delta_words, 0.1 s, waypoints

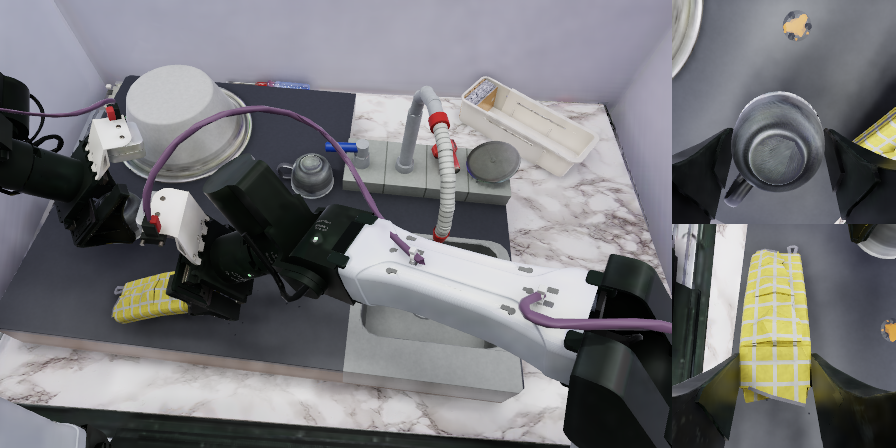R -181 519 225, -85 53 2, 3 1 100, 58. L -316 525 343, 52 81 27, 49 -3 -87, 73. Camera 695, 0 85 52, 100 0 0

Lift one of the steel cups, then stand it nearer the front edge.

R right 0 tipaway 0 close 41 L left 26 up 28 near 17 tipaway 2 cw 2 tipright 2 close 40
